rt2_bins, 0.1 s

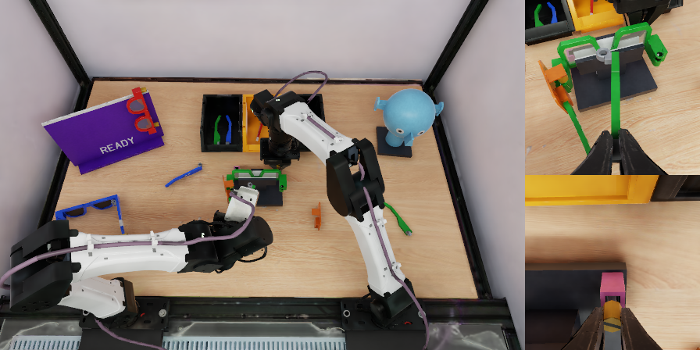R 385 -60 61, -2 -1 -100, 2 -100 1, 12. L 206 25 144, 76 -20 -61, -27 -96 -2, 6. Camera -164 -6 964, 50 -1 -87, 0 -100 1

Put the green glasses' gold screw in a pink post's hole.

0 127 127 127 127 131 128 190 128 128 128 128 128 128 255
